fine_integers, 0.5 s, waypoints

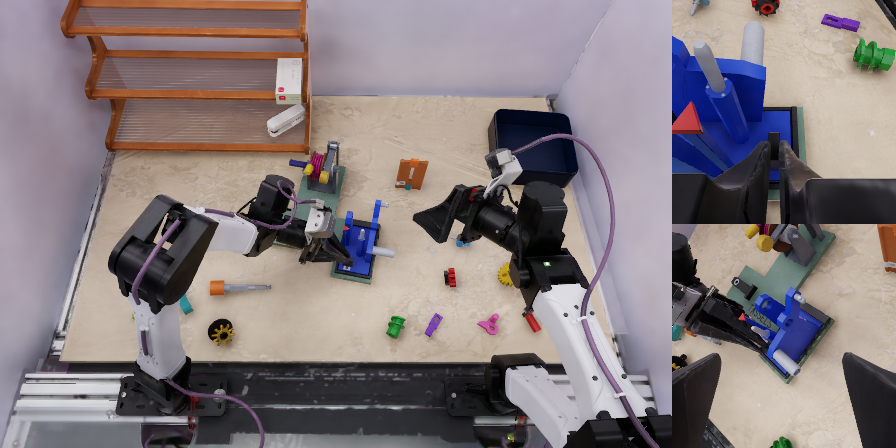R 282 -178 222, 71 63 -31, 45 -74 -50, 89. L 269 -17 62, -20 -95 -24, -98 21 0, 8. Camera -154 12 966, 48 -1 -88, 0 -100 1
28231,-17762,22158,-20902,-1877,-12158,8914,26940,-1695,6219,12120,-14917,9467,802

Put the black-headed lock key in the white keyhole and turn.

28230,-17760,22151,-20886,-1874,-12151,8959,26871,-1670,6095,12143,-14903,9424,2326
